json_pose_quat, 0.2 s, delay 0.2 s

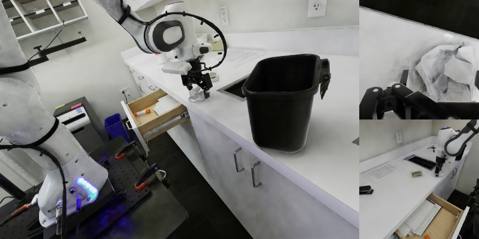R 526 -29 8, -1 0 -100, -4 100 0, 89. Camera 117 -573 337, 39 76 -52, 76 -59 -29
{"arm": {"position": [0.526, -0.029, 0.008], "rotation": [0.004, 0.021, -1.000, 0.001], "gripper": 0.089}}

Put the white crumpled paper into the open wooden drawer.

{"arm": {"position": [0.526, -0.027, 0.008], "rotation": [0.001, 0.022, -1.000, -0.001], "gripper": 0.049}}
